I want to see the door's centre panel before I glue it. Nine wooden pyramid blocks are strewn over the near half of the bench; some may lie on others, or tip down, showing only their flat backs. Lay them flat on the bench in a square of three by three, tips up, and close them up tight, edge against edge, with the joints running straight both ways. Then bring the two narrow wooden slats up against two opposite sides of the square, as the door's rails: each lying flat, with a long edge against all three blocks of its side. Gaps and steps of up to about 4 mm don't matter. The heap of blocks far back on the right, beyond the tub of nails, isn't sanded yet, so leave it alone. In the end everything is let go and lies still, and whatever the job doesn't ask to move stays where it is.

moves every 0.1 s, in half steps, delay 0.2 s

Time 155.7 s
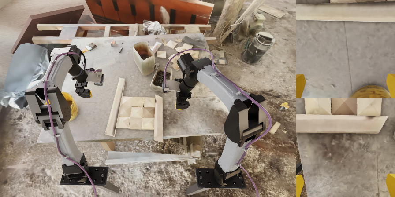C556 R528668359471595504502496600093 L422670379524597503491506401092

R538522480490508485500 L487500471488504503500
R540522480490508485500 L487502472490504503500
R538518484491508485500 L486504476490502503500
R533508493495508487500 L488504483494500503500
R522500500501506490500 L487504489496500504500
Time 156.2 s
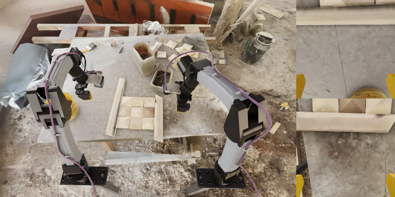C556 R529670357472596500502501600093 L423669377525597499488502401092

R512498501503504494500 L491504493
R506498501 L492504495
R502496500 L494504495
R500494502 L496502496
R498492502 L498502498
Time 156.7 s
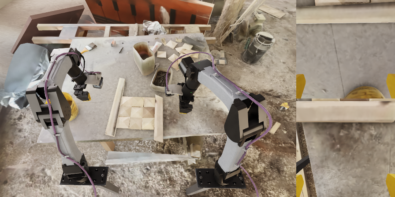C556 R533671356477597499504502600093 L421670375524597497488500401092

R498492502
R498492502
R498492502
R498494502
R498496502
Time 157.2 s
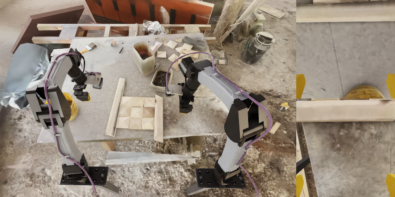C556 R533671356477597499505502600093 L421670375523597497488499401092

hold
hold
hold
hold
hold
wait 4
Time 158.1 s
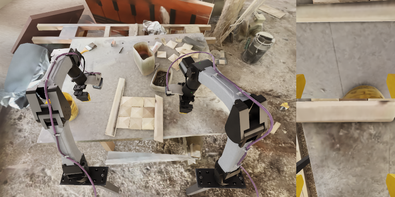C556 R533670356477597500505501600093 L421670375523597497488499401092

hold
hold
hold
hold
hold
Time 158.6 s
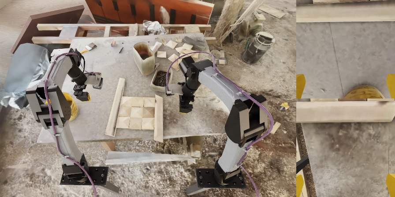C556 R533670357477597500505501600093 L421670375523597497488499401092

done
